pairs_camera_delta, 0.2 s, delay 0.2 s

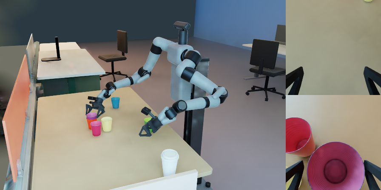R -358 143 1826, -34 85 -41, -89 -15 42, 89. L 10 203 1459, -66 51 55, 45 -31 84, 89. Base. Camera 863, 0 -94 -34

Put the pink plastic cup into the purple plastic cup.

R: position x=+15 y=-49 z=-38 rotation rx=+3.2 ry=+11.1 rz=+4.0 grip=+1 | L: position x=+0 y=+0 z=+0 rotation rx=+0.0 ry=+0.0 rz=-0.1 | base forward=+0 left=+0 turn_left=-0.1
